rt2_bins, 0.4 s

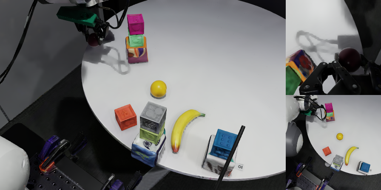R 593 295 81, 0 0 -100, -23 97 0, 51. Camera 17 -341 754, 53 37 -77, 58 -82 0

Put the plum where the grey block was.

0 127 125 127 128 128 128 226
